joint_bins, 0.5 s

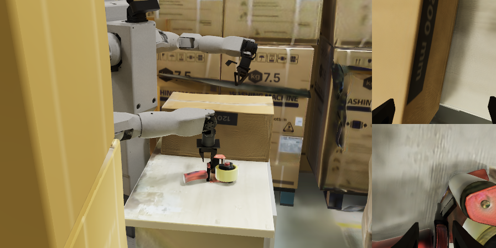R joints -51 -34 74 96 17 -23 81, 499 -20 85, -14 17 -98, 84 55 -2, 32. L joints -56 75 56 -104 26 -54 99, 369 527 306, -9 -45 -89, -55 77 -34, 89. Camera 1347 -1464 865, -52 78 -34, 83 56 0

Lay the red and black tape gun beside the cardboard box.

108 115 126 141 114 126 139 255 128 128 128 128 128 128 128 255
